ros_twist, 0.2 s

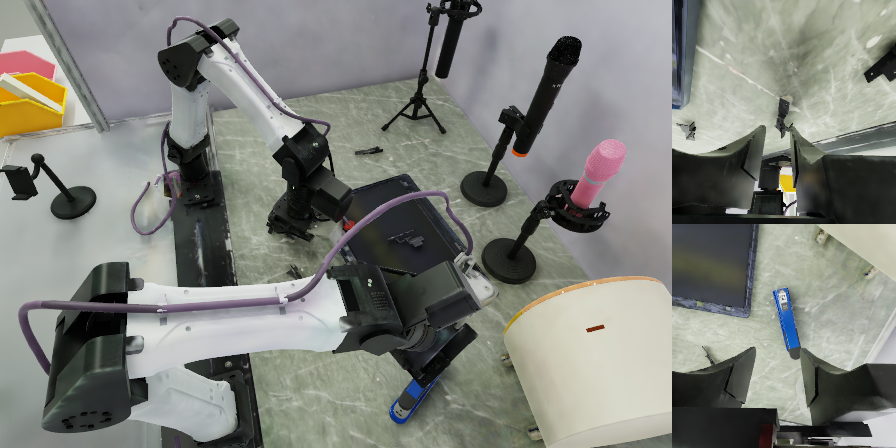R 307 -301 139, 54 12 -84, 31 -95 6, 59. L 175 75 28, -9 10 -99, -71 -70 0, 31. Camera 118 -482 741, 19 59 -79, 96 -29 1

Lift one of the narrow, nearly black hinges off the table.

right_twist: {linear: {x: 0.000, y: 0.000, z: 0.000}, angular: {x: 0.00, y: 0.00, z: 0.00}}
right_gripper: {position: 0.058}
left_twist: {linear: {x: -0.019, y: 0.015, z: -0.019}, angular: {x: 0.02, y: 0.02, z: 0.00}}
left_gripper: {position: 0.030}
